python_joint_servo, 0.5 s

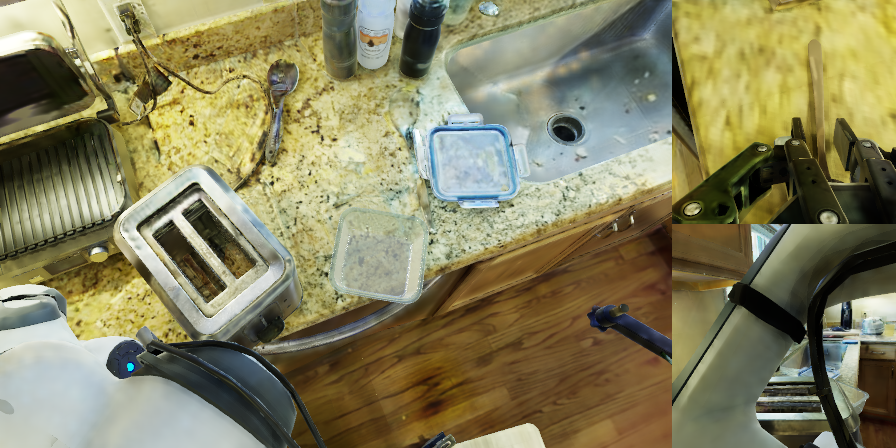R joints 26 32 21 -118 130 159 20, 426 505 19, 21 76 -61, 96 -28 -1, 28. Camera 216 6 883, 37 -10 -92, -26 -97 0
arm.servo_j([0.462, 0.550, 0.358, -2.058, 2.268, 2.775, 0.344])
arm.gripper.move(0.028)

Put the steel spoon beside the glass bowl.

arm.servo_j([0.474, 0.563, 0.346, -2.043, 2.278, 2.775, 0.330])
arm.gripper.move(0.006)
